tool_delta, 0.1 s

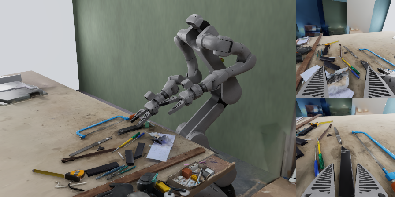R -78 792 1727, -70 56 -44, -53 1 85, 67. L 98 652 1613, -86 39 -33, -36 0 93, 119. Camera 835, 0 34 94, 100 0 0

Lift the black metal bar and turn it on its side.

R490502507500500500501 L500500500500500500499
